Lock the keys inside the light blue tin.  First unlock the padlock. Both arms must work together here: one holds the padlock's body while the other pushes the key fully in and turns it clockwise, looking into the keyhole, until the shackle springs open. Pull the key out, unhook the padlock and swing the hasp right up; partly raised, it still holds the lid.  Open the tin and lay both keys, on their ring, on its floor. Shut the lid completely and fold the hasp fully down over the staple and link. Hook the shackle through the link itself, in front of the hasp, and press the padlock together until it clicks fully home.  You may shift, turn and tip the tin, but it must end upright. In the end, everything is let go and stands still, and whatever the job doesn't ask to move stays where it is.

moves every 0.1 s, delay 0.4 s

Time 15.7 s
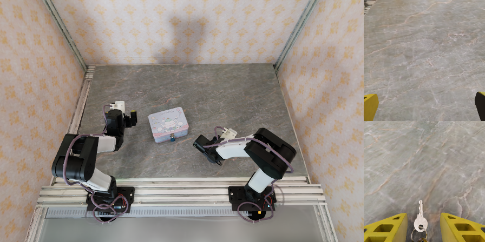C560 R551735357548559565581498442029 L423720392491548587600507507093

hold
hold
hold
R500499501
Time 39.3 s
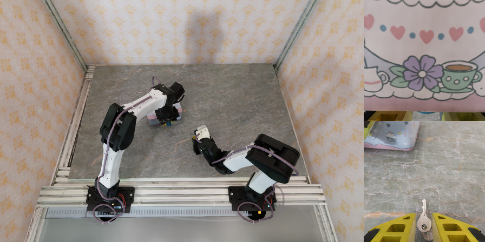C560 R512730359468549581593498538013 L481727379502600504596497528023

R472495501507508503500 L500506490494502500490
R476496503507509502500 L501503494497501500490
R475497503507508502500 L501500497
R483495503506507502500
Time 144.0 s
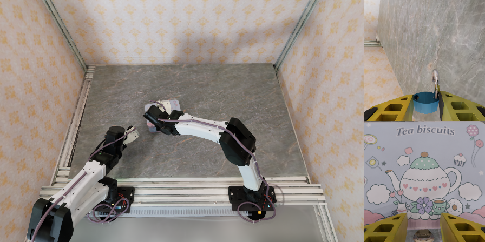C560 R476715374489578561598499519029 L423717361480560577537578449023

R501502499
R501502499
hold
hold
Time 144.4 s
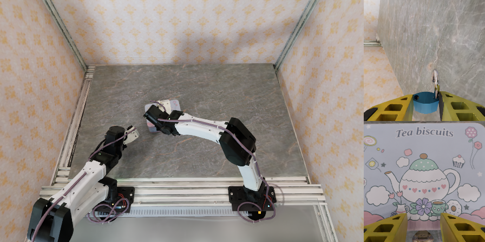C560 R476715374489578562598498519029 L423717361480560577537578449023

R501501494503500501487
R502501488507500501487
R502498484510500503484
R501494480512499503490
R501494483508499503500
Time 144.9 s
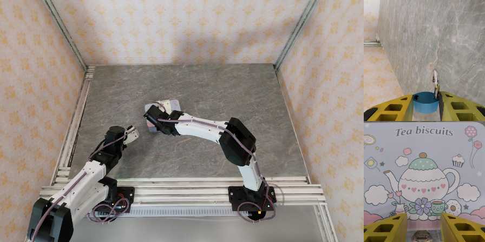C560 R476716374490578562598498519026 L423717361480560577537578449023

R499489493506500504500
R495481501508501507500
R494480502510501508500
R495484499512501508500
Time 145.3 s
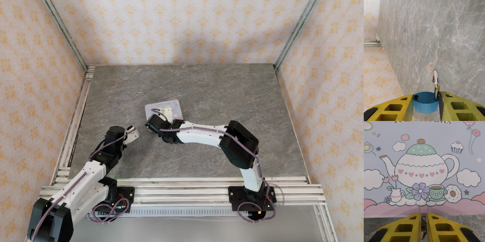C560 R478720369491573568598494520003 L423717361480560577537578449023

R494486498513500508500
R492484498514499509500
R491482500514499509500
R490479501515500510500
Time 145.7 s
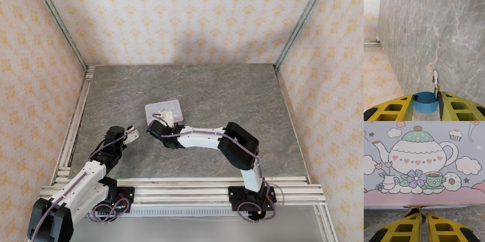C560 R479723369491569572598493519003 L423717361480560577537578449023

R490479501515500510500
R491480500515500510500
R491482500514500509500
R491484500514500509500
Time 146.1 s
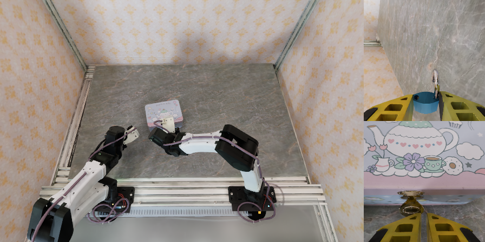C560 R480726367490562578598492519003 L423717361480560577537578449023

R491485500514500509500
R492490500514500508500
R493493500513500507500
R492497500513499506500
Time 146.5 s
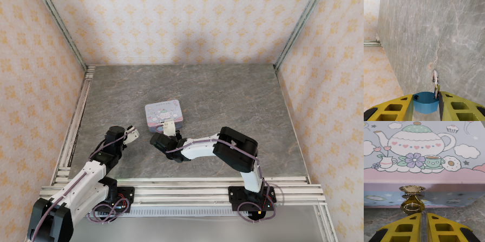C560 R480726367487552584598493519003 L423717361480560577537578449023

R493498499512499505500
R493497499512499505500
R492496499513499506500
R492494499510499506500
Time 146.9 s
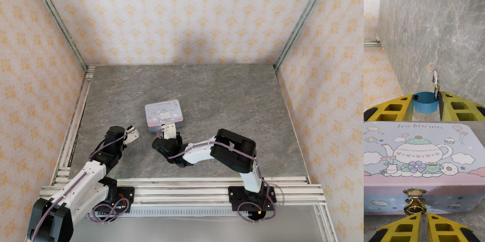C560 R480725367485541590598496518003 L423717361480560577537578449023

R493493499506499505500
R493490499504500505500
R493492499503499504500
R494494498502499503500
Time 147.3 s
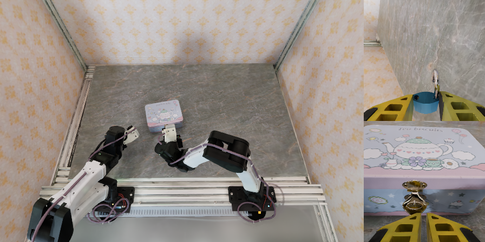C560 R480728367484531594598495518003 L423717361480560577537578449023

R494496497501499503500
R495498497
R497499498
R498499500
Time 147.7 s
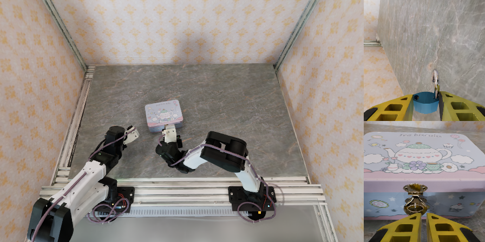C560 R479726367484527595598496518003 L423717361480560577537578449023

hold
hold
R499502501501499501510
R499503500502499501510
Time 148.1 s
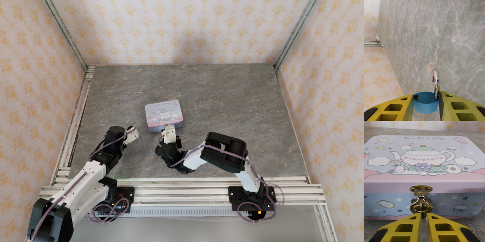C560 R478726366483526595598497519003 L423717361480560577537578449023

R499504503503499501506
R499504506505499500500
R500503508505499500500
R500502510504500500500
R500499509503500500500
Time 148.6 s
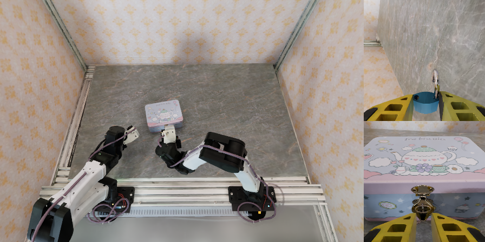C560 R478726366482525595598499519012 L423717361480560577537578449023

R501497512
R500497513
R499497513
R497497510
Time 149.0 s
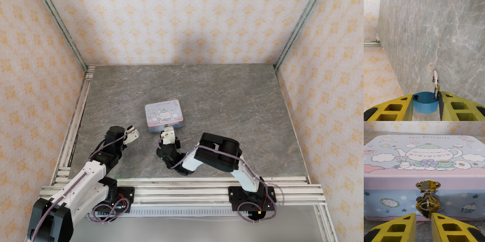C560 R477728367481521596598498520012 L423717361480560577537578449023

R496497507
R496498505
R496498505
R496498505
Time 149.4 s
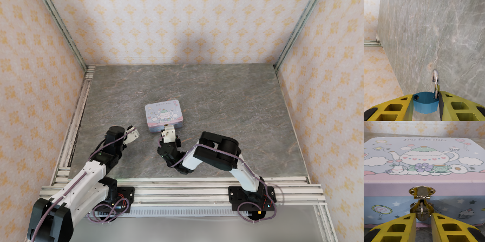C560 R477728369482520596598498519012 L423717361480560577537578449023

R497498504
R497500502
R498500501
R498500500
